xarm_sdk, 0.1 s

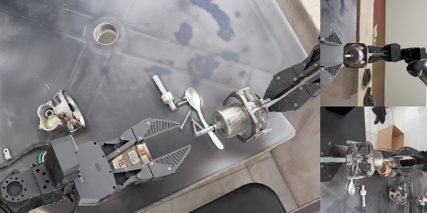R 252 -228 108, -7 73 -68, 100 2 -9, 8. L 257 -49 140, -1 -96 -28, -100 0 2, 32. Camera 155 26 821, 23 -11 -97, -42 -91 0
right.set_servo_cartesian([252.0, -227.6, 107.8, -172.4, -47.0, 85.4])
right.set_gripper_position(67)
left.set_servo_cartesian([257.5, -48.9, 140.1, 175.7, -73.9, -85.9])
left.set_gripper_position(255)

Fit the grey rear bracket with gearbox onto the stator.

right.set_servo_cartesian([253.5, -224.2, 106.8, -172.5, -46.0, 85.8])
right.set_gripper_position(0)
left.set_servo_cartesian([275.7, -19.8, 150.5, 179.5, -65.9, -89.4])
left.set_gripper_position(267)
